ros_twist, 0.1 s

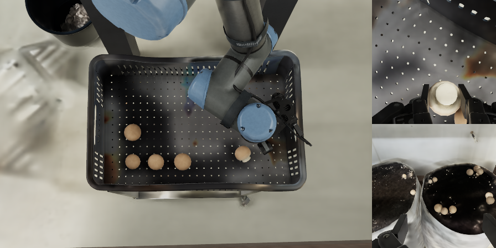R 377 -306 1372, 84 4 -54, 3 -100 -1, 88. L -418 -166 695, 12 -11 -99, -86 -50 -5, 37. Camera -626 -3 1892, 19 1 -98, -1 -100 -1

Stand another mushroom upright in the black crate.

right_twist: {linear: {x: 0.000, y: 0.000, z: 0.000}, angular: {x: 0.00, y: 0.00, z: 0.00}}
right_gripper: {position: 0.088}
left_twist: {linear: {x: 0.072, y: 0.429, z: 0.023}, angular: {x: 1.10, y: 0.23, z: -0.91}}
left_gripper: {position: 0.000}
